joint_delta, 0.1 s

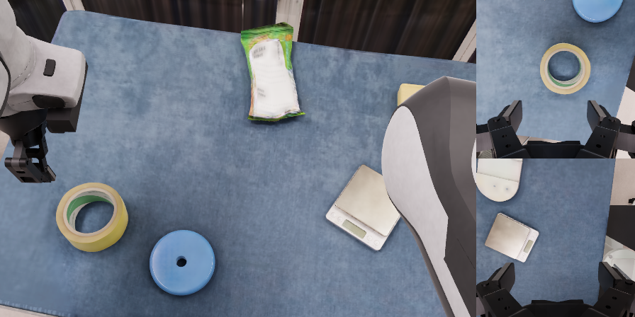R joints 0 -40 0 -154 -1 113 45, 326 -255 291, -3 -1 -100, -100 -1 3, 85. L joints 1 -28 -2 -157 0 130 38, 365 252 223, 1 1 -100, -99 -13 -1, 66. Camera 70 -52 840, 46 7 -88, 15 -99 0

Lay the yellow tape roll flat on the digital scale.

L511596491494492595447500
